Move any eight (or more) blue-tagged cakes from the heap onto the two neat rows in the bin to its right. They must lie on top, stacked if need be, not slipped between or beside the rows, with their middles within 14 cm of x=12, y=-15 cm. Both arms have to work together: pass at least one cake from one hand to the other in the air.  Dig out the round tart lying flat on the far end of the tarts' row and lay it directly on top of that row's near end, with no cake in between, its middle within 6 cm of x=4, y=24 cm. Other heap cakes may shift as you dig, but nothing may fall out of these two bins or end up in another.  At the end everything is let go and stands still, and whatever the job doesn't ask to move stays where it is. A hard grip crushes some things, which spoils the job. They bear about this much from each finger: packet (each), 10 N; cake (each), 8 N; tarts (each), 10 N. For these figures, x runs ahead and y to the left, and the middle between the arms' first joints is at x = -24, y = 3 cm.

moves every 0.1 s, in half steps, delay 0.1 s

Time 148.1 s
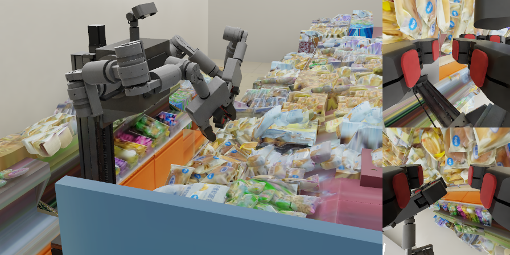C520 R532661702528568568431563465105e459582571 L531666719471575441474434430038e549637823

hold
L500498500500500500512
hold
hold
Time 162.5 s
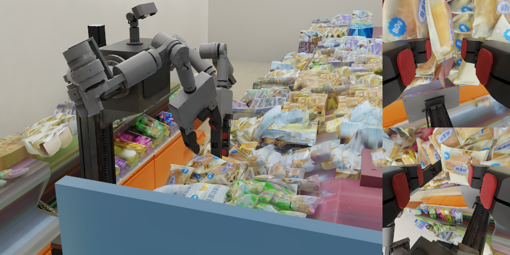C520 R513655652520581555433552448106e433579555 L532693690497594467459469414069e544631778

L506506487
Re494490502 L504506488
Re494490502 L505508492
L507508491498502501493
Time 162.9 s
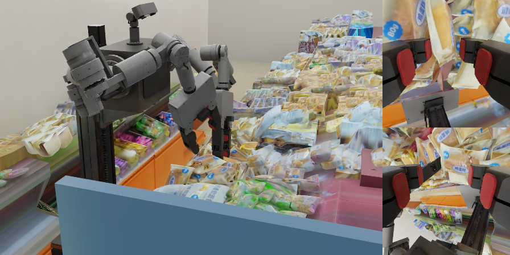C520 R512655652520581555433552447106e432578556 L533694688498594467460469414065e544632778

L507508491498502501495
R500498500 L507508491500500500508e493508492
L507508491e492506490
L507508491
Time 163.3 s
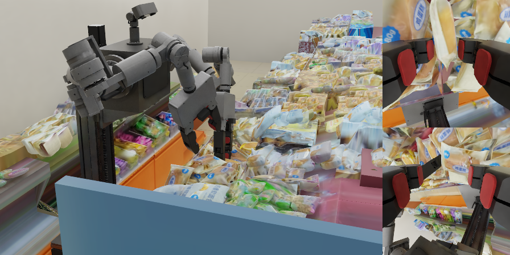C520 R513655652520581555433552447106e432578556 L534696686497594467460468414057e543632777

L504504494500500500506
hold
L500500500500500500478
L501500502500500500481
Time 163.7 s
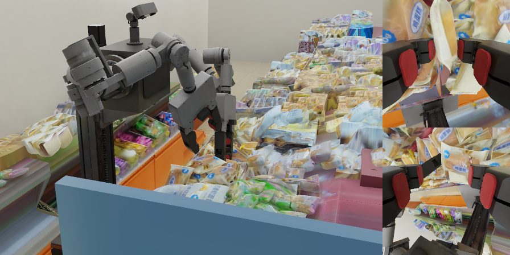C520 R513655652520581555433552447106e432577556 L535697685497594466460468414047e543633777

L501500502500502500514
hold
hold
L500500500500500500506
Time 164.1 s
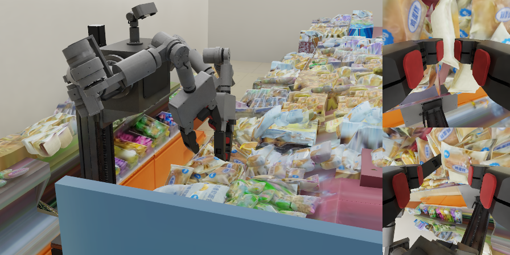C520 R513655652520581555433552447106e432577556 L534696684496594466460467414031e543633776

L499498498500500500510
hold
hold
L500500500500500500509
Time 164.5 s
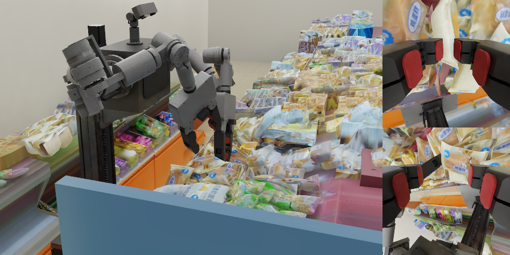C520 R513655652520581555433552447106e432577556 L535696684497594466459468414036e543632776

L499498496498500501513
hold
hold
L500502500500500500506
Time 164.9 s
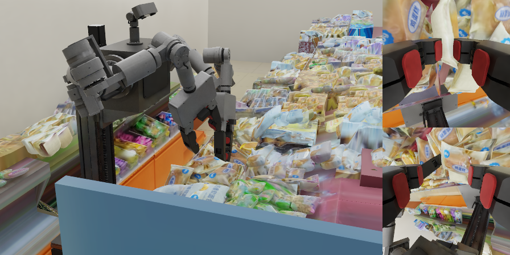C520 R513655652520581555433552447106e432577556 L535696684496594466459468415035e543633776

L499500496500500500508
hold
hold
hold
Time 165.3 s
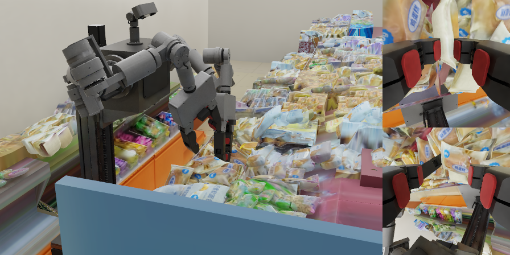C520 R513654652520581555433552447106e432577556 L534696685496594466459468414028e542633776

L500500500500500500510
L500498500500500500505
hold
L500500500500500500506
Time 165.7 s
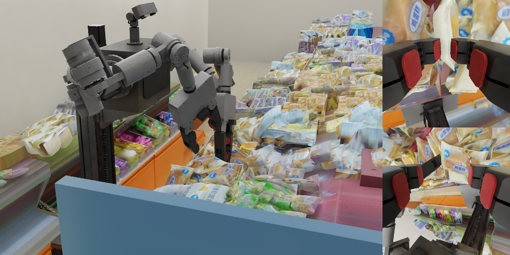C520 R513654652520581555433552447106e432577556 L534696685496594466460468414031e543633776

L500500500500500500509
hold
hold
L500500500500500500509
